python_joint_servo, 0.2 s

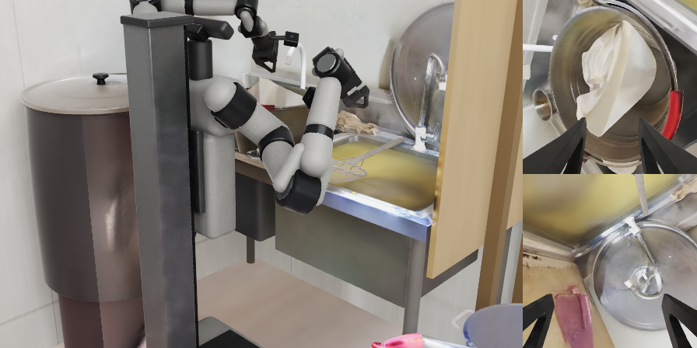R joints 43 67 123 -142 28 -40 -87, 280 -256 559, 78 5 -62, 30 85 44, 90. L joints -105 61 -72 -120 72 74 -1, 419 174 551, 58 14 -80, -65 -51 -56, 41. Camera -1024 -1238 954, 66 67 -36, 71 -70 0
right.servo_j([0.749, 1.170, 2.141, -2.478, 0.487, -0.698, -1.514])
right.gripper.move(0.090)
left.servo_j([-1.835, 1.058, -1.264, -2.090, 1.261, 1.290, -0.010])
left.gripper.move(0.041)

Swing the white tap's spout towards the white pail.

right.servo_j([0.749, 1.167, 2.139, -2.485, 0.492, -0.701, -1.518])
right.gripper.move(0.089)
left.servo_j([-1.824, 1.031, -1.304, -2.084, 1.028, 1.211, -0.069])
left.gripper.move(0.026)
